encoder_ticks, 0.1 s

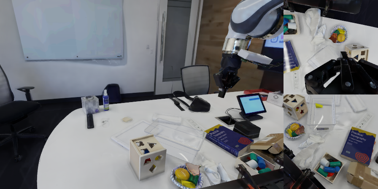R joints 8 -26 2 -150 13 121 -3, 361 107 434, -8 17 -98, -8 98 18, 0. Camera -147 609 661, 90 -28 -35, -29 -96 3
2144,1748,2074,341,2192,3425,2015,0

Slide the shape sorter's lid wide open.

2169,1825,2119,358,2208,3496,2068,0
